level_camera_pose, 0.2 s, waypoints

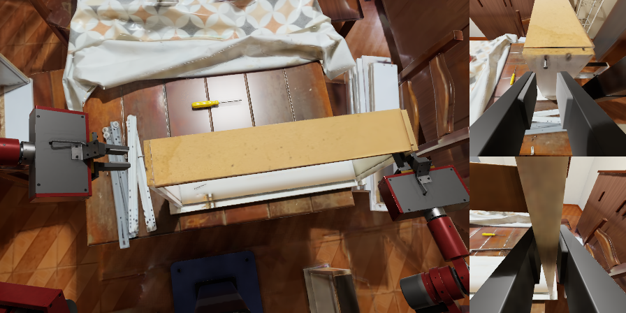R 419 686 204, -14 32 94, 98 -7 17, 13. L -171 627 160, 78 61 12, 15 0 -99, 21. Camera 984, 7 96 26, 100 -7 0
R605671301486532594598493517013 L457657290578561512515500401021

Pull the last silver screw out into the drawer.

R605671301486532594598493517000 L460658291578561512515500401021
